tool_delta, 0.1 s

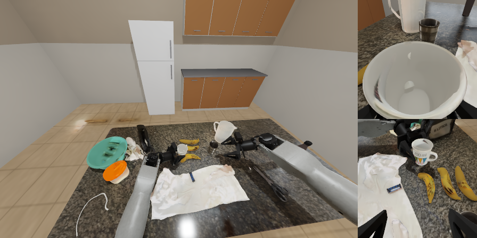R 276 513 340, -86 50 11, 14 1 99, 77. L 26 629 386, 84 32 44, 46 -1 -89, 64. Base. Camera 743, 1 64 77, 100 -1 0

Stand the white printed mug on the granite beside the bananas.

R487495488498498502500 L494494494504500498494 B500500500
